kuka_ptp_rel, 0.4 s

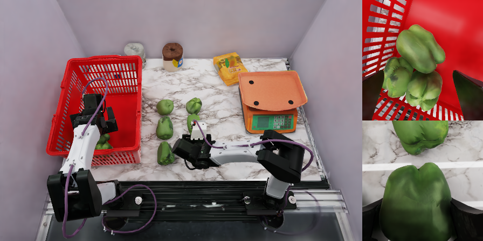R joints 67 101 53 -19 44 56, 222 -20 42, 74 -1 -67, 2 -100 3, 66. L joints 8 69 48 -37 -19 -7, 258 396 124, 44 39 -81, 40 -89 -22, 103. Camera -159 45 959, 49 0 -87, 0 -100 0

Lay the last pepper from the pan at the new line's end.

R: PTP_REL {A1 -1.39, A2 1.60, A3 -0.47, A4 4.31, A5 -0.98, A6 -2.23}
R: GRIP(26.0)
L: PTP_REL {A1 -1.59, A2 4.36, A3 -0.58, A4 3.81, A5 -7.19, A6 -10.31}
L: GRIP(103.6)
